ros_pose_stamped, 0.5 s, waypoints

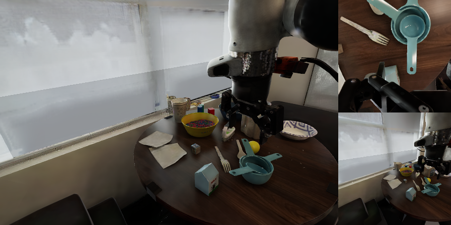R 439 221 182, 3 -16 -99, -96 26 -7, 88. Camera 297 611 413, 69 -62 -38, -69 -72 -8
pose: {position: {x: 0.4389, y: 0.2213, z: 0.1821}, orientation: {x: 0.606, y: -0.791, z: 0.072, w: 0.039}}
gripper: {position: 0.0883}

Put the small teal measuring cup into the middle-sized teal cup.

pose: {position: {x: 0.4363, y: 0.2266, z: 0.1844}, orientation: {x: 0.614, y: -0.786, z: 0.053, w: 0.049}}
gripper: {position: 0.0877}
